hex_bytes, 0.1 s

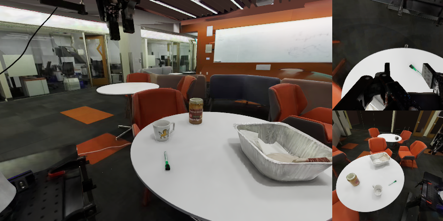R -92 -50 369, 6 99 -14, -69 15 71, 55. Camera 422, -1 32 95, 100 3 0

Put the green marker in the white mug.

79984186B80C8227AC622
